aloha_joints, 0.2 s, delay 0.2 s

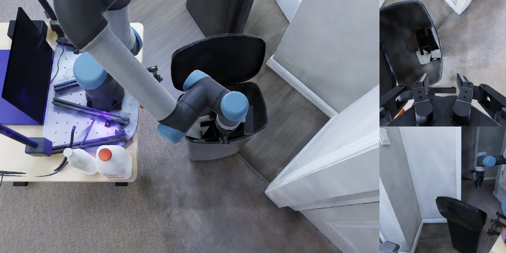R joints -218 -79 120 -128 -89 -36, 455 -177 837, -1 4 -100, -3 -100 -4, 52. Camera 328 -495 1929, 1 29 -96, 100 0 1
[-3.803, -1.387, 2.087, -2.234, -1.550, -0.635, 0.61]

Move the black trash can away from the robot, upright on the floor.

[-3.689, -1.085, 2.064, -2.509, -1.552, -0.710, 0.61]
